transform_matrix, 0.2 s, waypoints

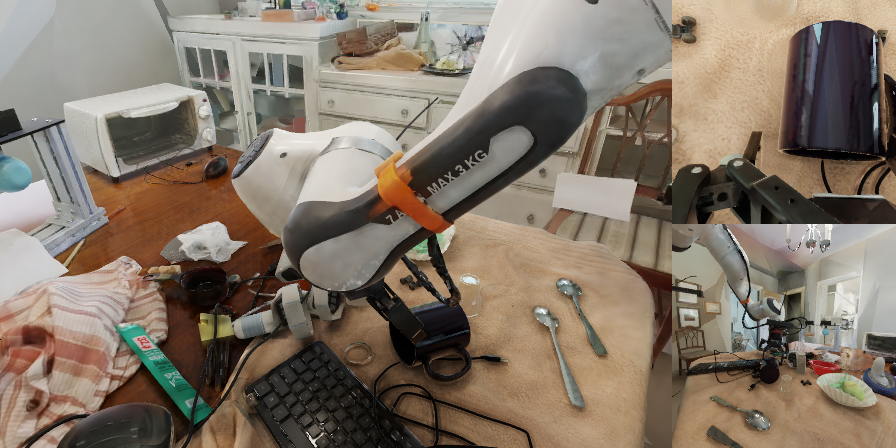R 544 94 72, -39 -40 -83, -84 53 14, 88. Camera 378 533 518, 46 -72 -51, -85 -53 -2
matrix: -0.389 -0.836 -0.388 0.544 -0.748 0.532 -0.396 0.094 0.538 0.136 -0.832 0.072; gripper: 0.088

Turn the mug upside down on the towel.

matrix: -0.469 -0.831 -0.299 0.515 -0.835 0.528 -0.155 0.085 0.287 0.177 -0.941 0.081
